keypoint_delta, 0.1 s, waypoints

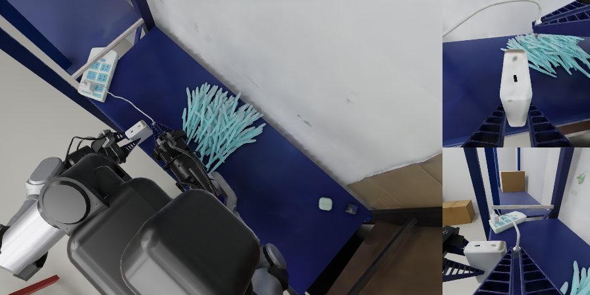R -217 961 262, -63 13 77, 77 0 64, 11. L -297 1037 240, 71 42 57, 63 1 -78, 29. Camera 1126, 0 98 19, 100 0 0

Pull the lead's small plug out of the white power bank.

R512565487510502506493502493 L474465507479500526515500480
